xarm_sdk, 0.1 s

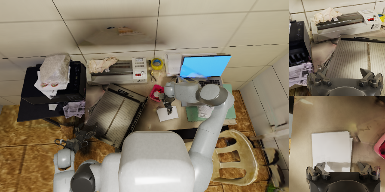R 452 -204 15, -14 -4 -99, 96 23 -14, 85. L 298 346 169, 80 -17 -58, -23 -97 -3, 89. Camera 41 -11 1234, 40 -1 -92, -1 -100 1
right.set_servo_cartesian([452.2, -203.8, 15.3, -171.9, 0.2, 103.6])
right.set_gripper_position(813)
left.set_servo_cartesian([298.1, 346.4, 169.1, -177.3, -54.6, -15.5])
left.set_gripper_position(850)

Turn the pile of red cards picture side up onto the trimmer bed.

right.set_servo_cartesian([449.8, -203.9, 13.4, -171.8, 0.1, 103.7])
right.set_gripper_position(809)
